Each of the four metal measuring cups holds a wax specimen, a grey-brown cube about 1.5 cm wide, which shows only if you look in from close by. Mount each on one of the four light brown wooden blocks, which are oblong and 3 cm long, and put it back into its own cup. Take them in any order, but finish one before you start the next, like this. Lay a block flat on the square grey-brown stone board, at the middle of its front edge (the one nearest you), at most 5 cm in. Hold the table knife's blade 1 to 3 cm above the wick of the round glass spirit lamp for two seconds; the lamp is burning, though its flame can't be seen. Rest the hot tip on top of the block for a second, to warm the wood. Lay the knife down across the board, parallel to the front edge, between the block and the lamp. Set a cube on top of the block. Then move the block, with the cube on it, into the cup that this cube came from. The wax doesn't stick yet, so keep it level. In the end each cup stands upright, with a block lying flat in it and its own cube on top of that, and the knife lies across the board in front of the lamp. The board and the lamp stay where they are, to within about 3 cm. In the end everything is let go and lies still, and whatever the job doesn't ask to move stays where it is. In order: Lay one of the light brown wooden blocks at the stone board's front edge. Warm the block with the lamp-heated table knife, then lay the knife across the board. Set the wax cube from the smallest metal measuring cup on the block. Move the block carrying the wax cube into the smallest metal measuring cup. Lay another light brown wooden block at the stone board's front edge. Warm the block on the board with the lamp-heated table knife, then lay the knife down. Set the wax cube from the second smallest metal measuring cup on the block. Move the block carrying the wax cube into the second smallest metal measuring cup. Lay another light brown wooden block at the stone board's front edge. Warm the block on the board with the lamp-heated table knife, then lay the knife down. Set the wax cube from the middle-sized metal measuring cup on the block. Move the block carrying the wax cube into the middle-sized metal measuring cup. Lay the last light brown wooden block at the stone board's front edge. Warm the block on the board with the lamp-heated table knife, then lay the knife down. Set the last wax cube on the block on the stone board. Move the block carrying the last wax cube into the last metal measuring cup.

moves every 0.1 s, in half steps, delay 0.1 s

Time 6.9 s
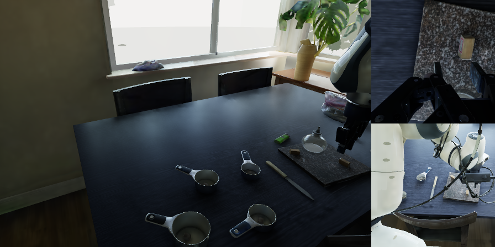C527 R632608411500600500413499450040e620458334

R490518458500510497500
R491514467500508497500
R494516476500506497500
R496518483
R497520487
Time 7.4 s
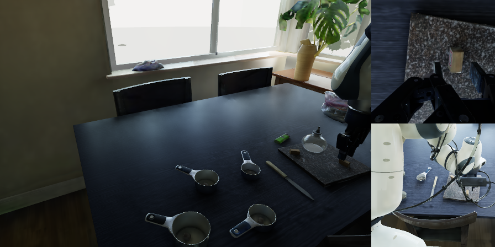C527 R631611406500600500412500453040e619458333

R499522489
R499520492
R499512494
R500506497
hold
